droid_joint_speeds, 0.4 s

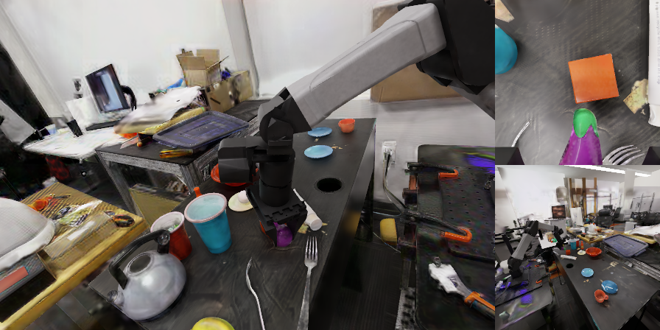R joints 31 136 114 -58 15 69, 421 248 69, 28 -14 -95, -62 -78 -7, 34. Camera 229 544 439, 55 -69 -47, -83 -51 -22

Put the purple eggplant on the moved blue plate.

[0.00, 0.00, 0.01, 0.00, 0.00, -0.02, 1.00]
